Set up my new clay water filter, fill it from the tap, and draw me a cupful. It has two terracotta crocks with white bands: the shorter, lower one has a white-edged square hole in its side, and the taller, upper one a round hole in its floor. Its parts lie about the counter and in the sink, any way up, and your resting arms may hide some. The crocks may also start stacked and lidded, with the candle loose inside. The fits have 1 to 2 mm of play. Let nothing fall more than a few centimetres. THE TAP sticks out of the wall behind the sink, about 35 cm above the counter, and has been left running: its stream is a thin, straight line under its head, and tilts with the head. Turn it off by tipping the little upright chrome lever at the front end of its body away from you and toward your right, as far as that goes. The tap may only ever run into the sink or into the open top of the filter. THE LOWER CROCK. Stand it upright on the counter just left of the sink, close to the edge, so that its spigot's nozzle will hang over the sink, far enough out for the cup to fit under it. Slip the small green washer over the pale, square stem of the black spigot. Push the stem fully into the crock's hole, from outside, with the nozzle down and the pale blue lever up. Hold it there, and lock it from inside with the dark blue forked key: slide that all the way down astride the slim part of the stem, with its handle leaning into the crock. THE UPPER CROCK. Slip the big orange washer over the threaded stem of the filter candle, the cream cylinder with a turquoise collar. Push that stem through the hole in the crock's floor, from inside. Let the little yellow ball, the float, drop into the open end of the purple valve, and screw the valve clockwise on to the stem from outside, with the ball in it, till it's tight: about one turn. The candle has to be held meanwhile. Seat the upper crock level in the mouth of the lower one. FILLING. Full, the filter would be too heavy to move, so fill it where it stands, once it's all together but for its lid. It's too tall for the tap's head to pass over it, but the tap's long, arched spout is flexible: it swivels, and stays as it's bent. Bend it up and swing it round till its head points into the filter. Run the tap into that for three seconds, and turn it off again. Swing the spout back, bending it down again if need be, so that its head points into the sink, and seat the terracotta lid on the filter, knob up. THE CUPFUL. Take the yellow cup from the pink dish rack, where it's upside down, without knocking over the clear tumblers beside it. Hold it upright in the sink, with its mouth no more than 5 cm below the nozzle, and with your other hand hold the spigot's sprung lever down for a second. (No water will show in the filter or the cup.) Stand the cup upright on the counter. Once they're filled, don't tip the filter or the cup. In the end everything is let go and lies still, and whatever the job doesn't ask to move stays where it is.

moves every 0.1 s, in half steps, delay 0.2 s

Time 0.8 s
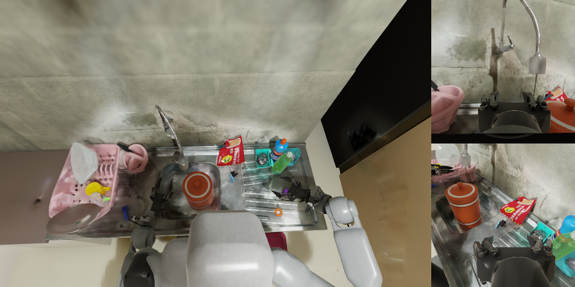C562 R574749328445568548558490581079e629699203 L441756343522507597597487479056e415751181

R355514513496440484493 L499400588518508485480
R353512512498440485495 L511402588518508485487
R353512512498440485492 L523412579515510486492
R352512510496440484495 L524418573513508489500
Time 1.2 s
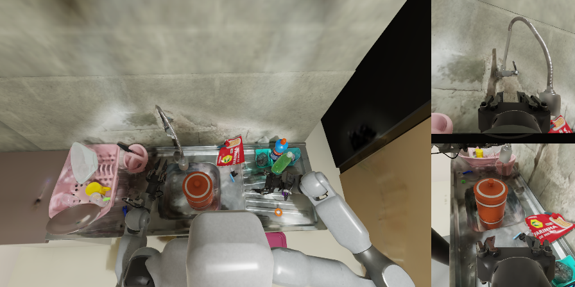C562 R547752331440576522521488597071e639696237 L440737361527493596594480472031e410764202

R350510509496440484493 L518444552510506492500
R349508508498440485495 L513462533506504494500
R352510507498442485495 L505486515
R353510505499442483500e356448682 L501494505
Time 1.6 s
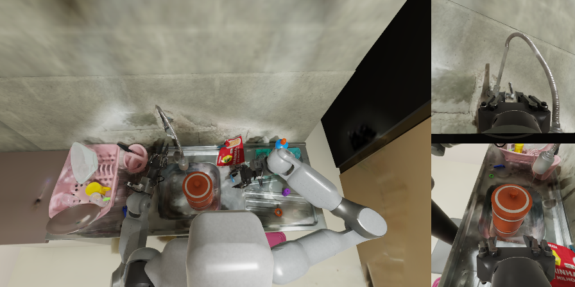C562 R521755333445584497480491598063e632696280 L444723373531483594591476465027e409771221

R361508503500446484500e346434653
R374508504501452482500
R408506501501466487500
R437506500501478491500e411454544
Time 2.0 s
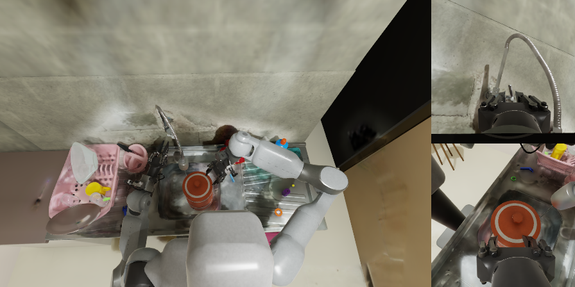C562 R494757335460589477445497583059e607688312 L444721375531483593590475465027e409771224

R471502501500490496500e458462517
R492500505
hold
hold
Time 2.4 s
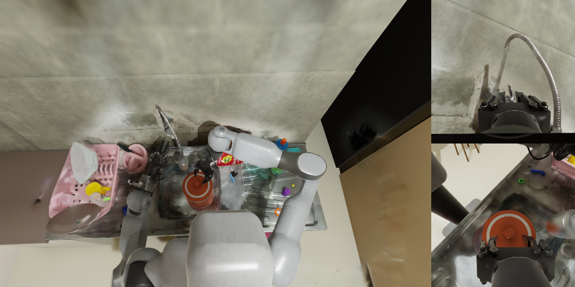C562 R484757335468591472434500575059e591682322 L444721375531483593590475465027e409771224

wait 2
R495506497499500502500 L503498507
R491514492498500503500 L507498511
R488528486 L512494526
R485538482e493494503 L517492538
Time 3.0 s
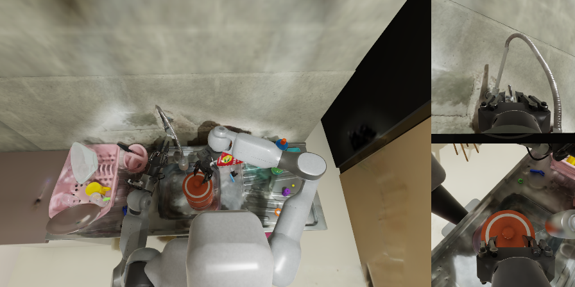C562 R483758335467591473434499575059e591681322 L445721375532483593590475465027e409772226

R490534485e492486502 L521488543
R497522489 L525486540
R498508496500500500460 L527486533
R499504497499500502460 L530488525
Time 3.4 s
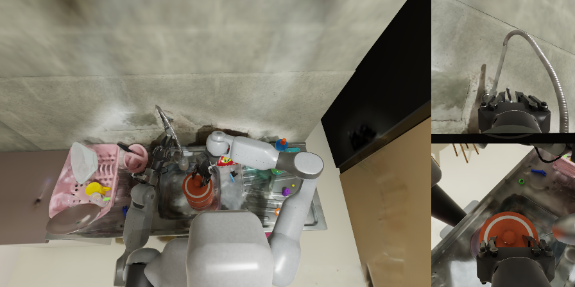C562 R481764333467590472434499575059e589681323 L448720382531483593590475465027e410773233

R501502498499500502469 L532492521
R501502498500500500488e499482497 L533494519e496498530
R500502500500500500488e497478498 L529496515e490496524
R502502501501500498488 L526498511
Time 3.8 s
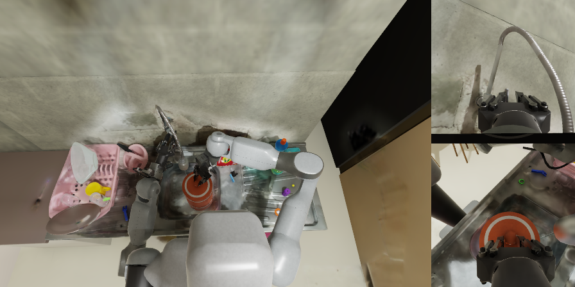C562 R480764332466590472434499575030e589681323 L453717388530483594591475466027e412774242

L522498506
L522500502
L520500498
L519500495
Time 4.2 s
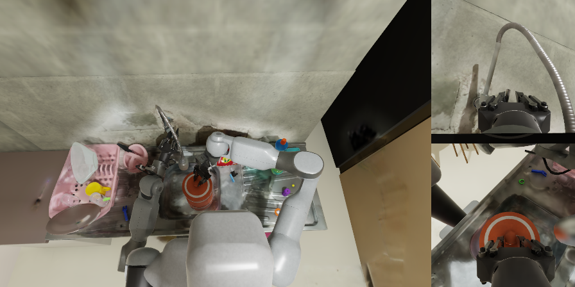C562 R480764332466590472434499575030e589679322 L455717391529483594591475467027e411774246

L519500495
L519500495
L519500495
L519500495
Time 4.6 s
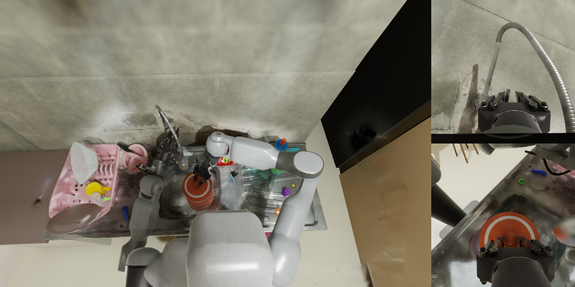C562 R480764332466590472434499575030e589679322 L455717391529483594591475467027e411774246

L519500495
L519500495
R500496500 L513500494
R500492500 L507500492
R500478500 L496502484
R500464500 L483504474500502500500
R497452501 L477508453
R496448502e499460490 L474508438
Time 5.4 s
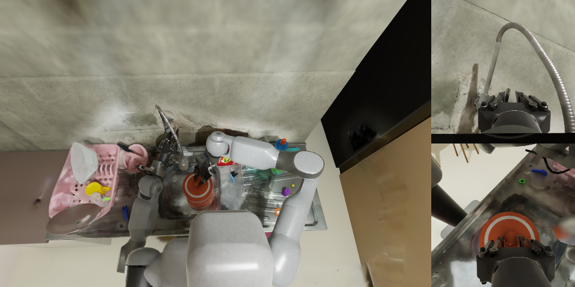C562 R481763332467590472434500575030e589677322 L454718390531483594590475465027e410773243

R495448504e500456488 L464500416505508519500e434458407
R499450506 L453486402508516537500e400424398
R529462522503504507490 L463476406504526551507
R555472537504510509490 L489472409499536556507
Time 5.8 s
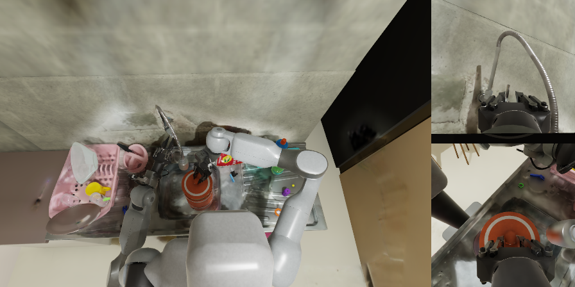C562 R481754332467590472434500576030e590672320 L449719376537484592591483461027e401768230

R591484554504520512490e597502443 L514462427493542554509
R610490558504524516490e609510427 L532458438486546550506
R624492553505526519490 L551444446480544542507
R627490545506528522490 L558438453476540537505e396292573
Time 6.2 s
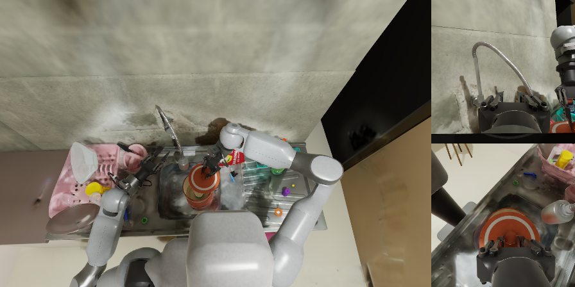C562 R493751339459588477441493580030e602672312 L450714358564506577576513436035e378744223

R628488527505530526490 L566450451473532533506e420262557
R631488515503532530490 L563472454470522531500
R632494493503538534490 L555500447465504531508
R632498481501542538490 L542518446463490534506
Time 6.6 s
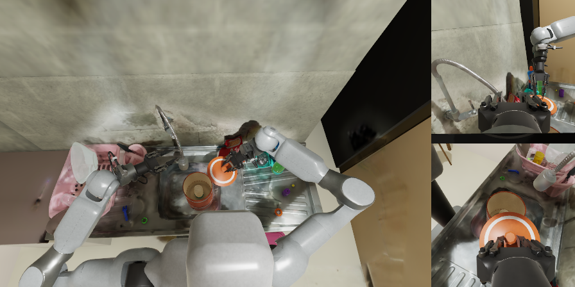C562 R517750347443581489458483589030e624680291 L463703347577535553552513416043e361705235

R629516463497544533490 L539544435472482535509
R623528457494546529490 L527564439481476535506e556324468
R614540445490546517490 L519586425484474535512
R614546442487548506490 L517590421488474532509
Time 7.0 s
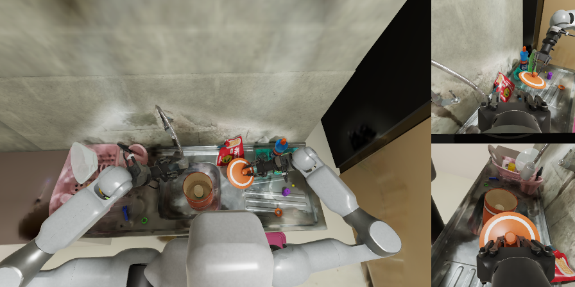C562 R542752342426567507488476596030e639694257 L472709337561562549559505419052e365666237

R609538439486548496490 L515608444475482530508
R610532437487548487490 L508626470463484527500e644332583
R610520440488548481490 L504632505462488521500e648364630
R612516441488546477490 L499632521464492521500
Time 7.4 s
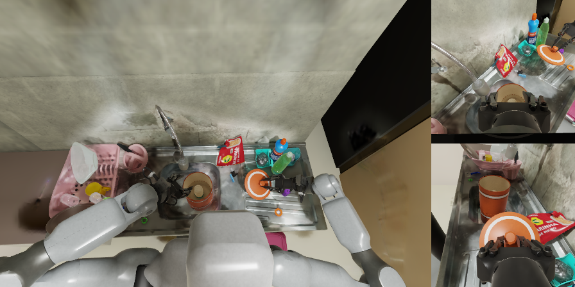C562 R565762330432569525520486597030e638705225 L474729325538580546571507430063e381639240

R616516446488542477490 L506624522470496515500
R617520449488540481490 L511612521477500512500
R617530456487534487490e470464440 L510580511484500507500
R615538459486528492490e483454462 L509550508491500504500e551502559
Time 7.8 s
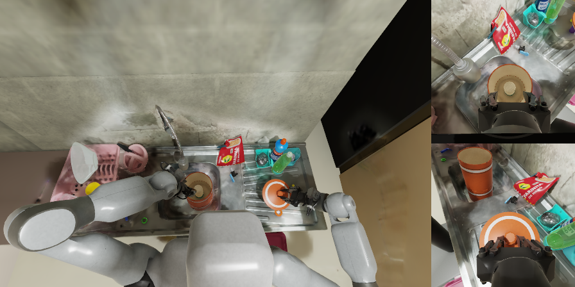C562 R588767319454581535547489587030e630707203 L474754328524593528574501433064e404623266

R617554467485520494490 L507522504e540492524
R613564474484514495490 L502508501
R593578488483506497490
R574588500484502500490
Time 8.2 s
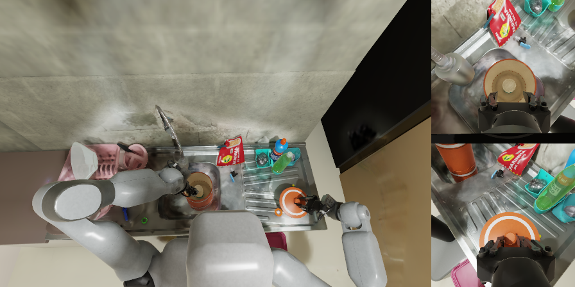C562 R611776312466587534561493579030e627702198 L476763329521595522574499433064e413624279

R539570505490500501490e526482546
R512546503e514486527
R496536500 Le513492498
R497538501 Le514492499
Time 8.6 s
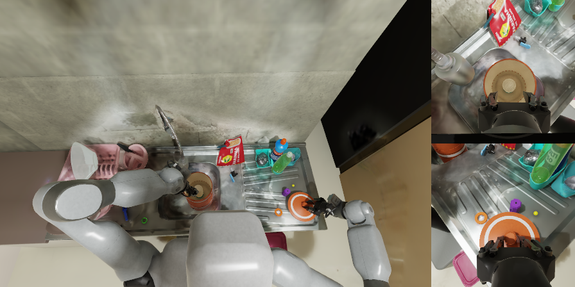C562 R624791311468590528563499578030e631699205 L476763329521595522574499433064e413623279

R497536501
R496534502
R497522505
R497512505
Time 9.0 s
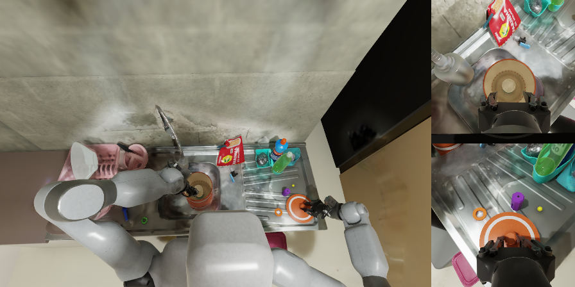C562 R624799311467591527563500578030e632698207 L476763329522595522574499433064e415623279

R497504505
R499504502
hold
hold
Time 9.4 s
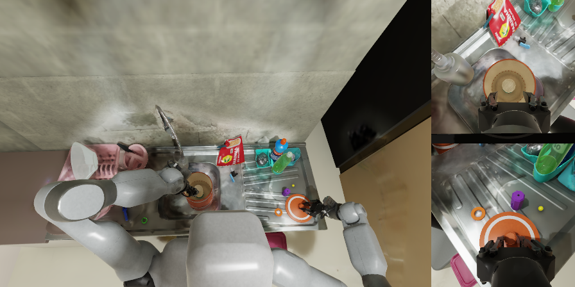C562 R623801312467590527563499578030e633699209 L476763329522595522574498433064e415623279

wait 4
R498504499500500500530 L501500498501510503500
R498504499500500500530 L502500497500518504500
R497500501500500500523 L507502497502536508500
R498496503500500500506 L509502496503550514500
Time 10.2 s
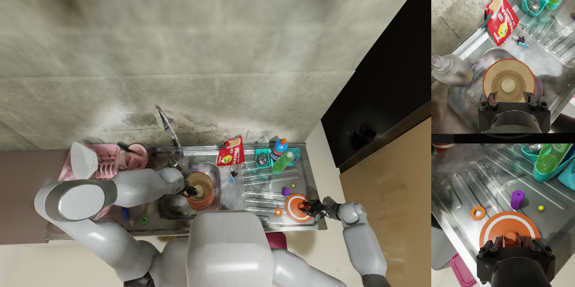C562 R623802311467590527563499578044e633699209 L476763329522595521571499430064e415623279

R502490501 L510504494504560516500
R504482498 L511502497504566516500
R511466493 L509504501504566516500
R517454487 L508504507506566517500e530498516
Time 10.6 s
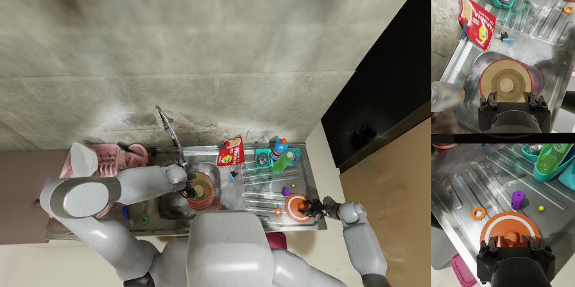C562 R623801311467590527562500578058e633699208 L478764328519597516539507408064e418623281

R486460524513514513500 L508504510507566516500
R449474558527524525500 L507504511507566516500
R436498569530526532500 L504504512506566517500
R441514572530526532500 L504504512506568517500e495518525
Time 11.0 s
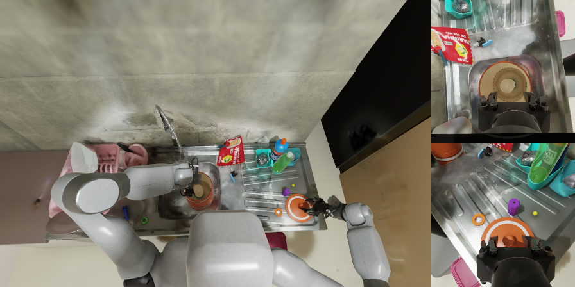C562 R622794315463586535567499574058e631700205 L479764329513598512490513401064e423622284

R460518551520520521500 L504504512509566517500e478524529
R474512531511514513500 L508506510508564514500
R485502517506506506500 L508512507507566516500
R492500505 L505518508509568517500e500520528
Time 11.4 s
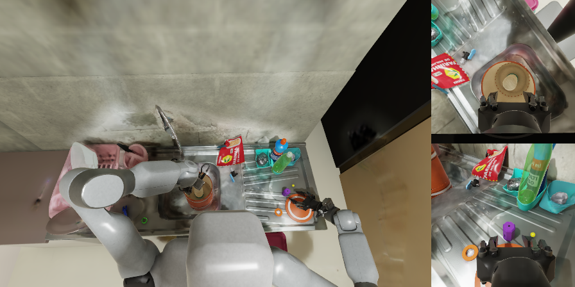C562 R612796327457571555578500562058e629707202 L479765331506599513442514419064e425624288

L503524507510566518500e486530536
L511528502510566515500
L510528499509562517500
L506528501510556515500e499526532
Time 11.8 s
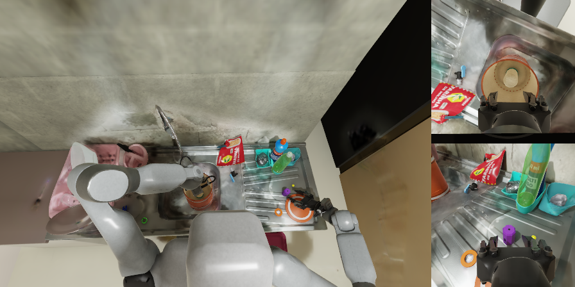C562 R611796328456570557579500561058e629709202 L479768333501598519410509458064e426627292

L504522500507540511500e472538535
L509516493501524505500
L509508496502512501500
L504504498e489510507
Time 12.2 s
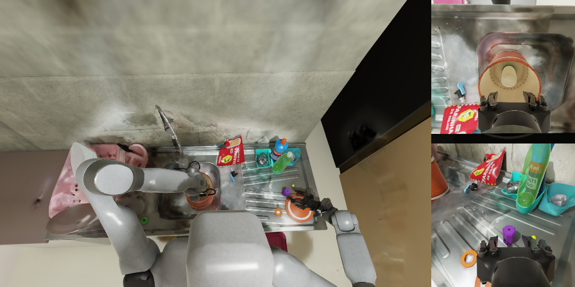C562 R611796328456570557579500561058e629709202 L480773334498597525400500491064e427631297

L502502497e487510506
L504502498
L504500500
hold
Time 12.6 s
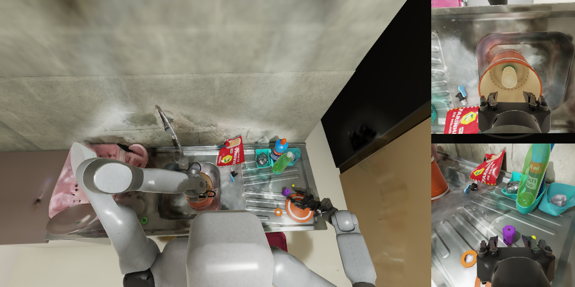C562 R611796328456570557579500561058e629709202 L480774334498597525400500495064e426632298

hold
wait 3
R498504503 L500510500
R496508507 L500518500
R488518516 L497540501499498502500e485548540
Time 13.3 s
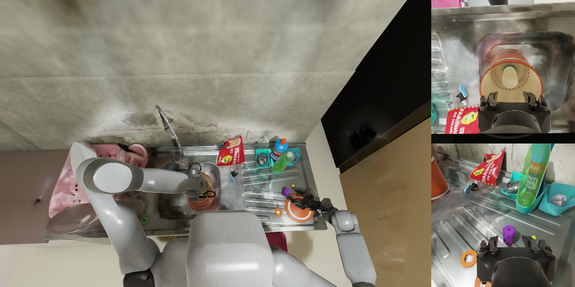C562 R611796328456570557579500561058e629709202 L481774334499597526400500495064e425633299

R484526523 L496556502498498503500e482566554
R481528524 L500566496
R483526520 L501562498
R487516513 L497558498e489560538
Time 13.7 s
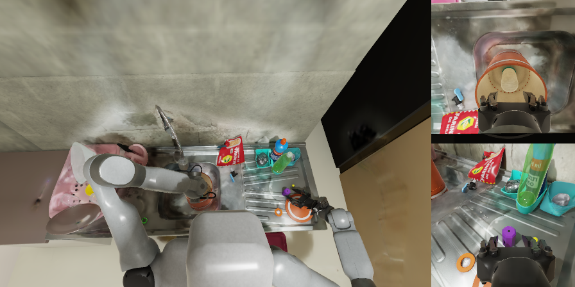C562 R608800331457570557579500561058e630709205 L480782334498597525400499494064e424642306

R492510509 L496554500e480566534
R497504505500498500462 L499538497
R499502502500498500462 L501522498
R502500501500500500473 L499510502500500500474e487520506
